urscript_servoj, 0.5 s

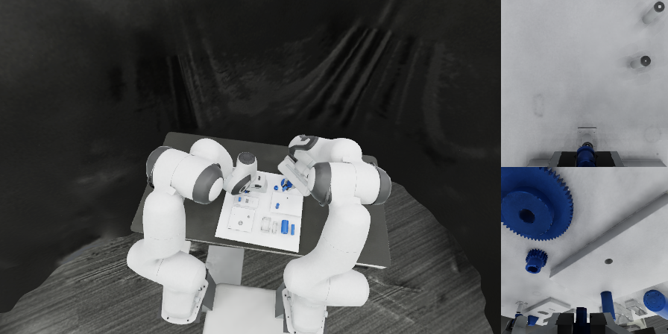R joints -5 28 6 -121 32 112 71, 452 -154 85, -49 52 -70, -73 -68 0, 11. L joints -15 23 -9 -139 10 161 17, 434 41 43, -2 0 -100, -9 -100 0, 12. Camera -155 -14 1215, 53 3 -85, 10 -100 2
servoj([-0.0952, 0.4850, 0.1069, -2.1190, 0.5522, 1.9471, 1.2345]) # right
rq_move(219) # right
servoj([-0.2571, 0.4092, -0.1593, -2.4212, 0.1813, 2.8043, 0.2939]) # left
rq_move(217) # left

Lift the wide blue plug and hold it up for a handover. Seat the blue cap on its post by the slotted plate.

servoj([-0.0952, 0.4850, 0.1069, -2.1190, 0.5522, 1.9452, 1.2345]) # right
rq_move(255) # right
servoj([-0.2752, 0.4668, -0.1393, -2.3791, 0.2007, 2.8312, 0.2781]) # left
rq_move(255) # left
